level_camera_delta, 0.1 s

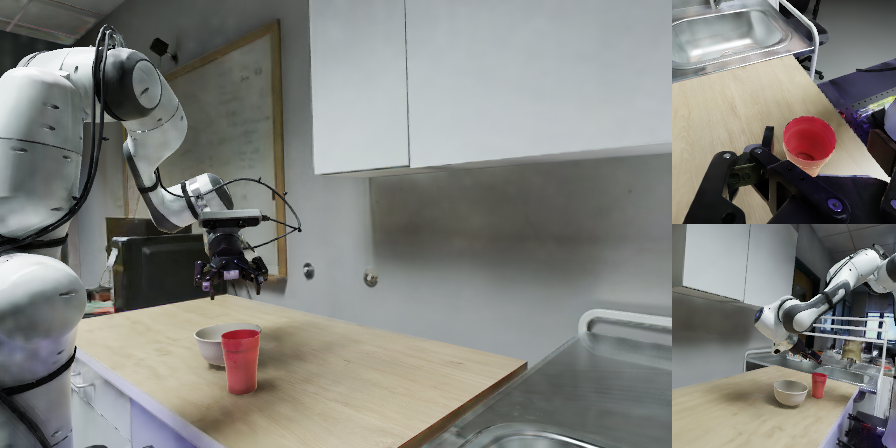R -204 163 873, 32 51 -80, -93 2 -37, 87. Camera 341, 0 3 100, 100 2 0

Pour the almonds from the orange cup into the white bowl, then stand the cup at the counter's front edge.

R499490502498498502501
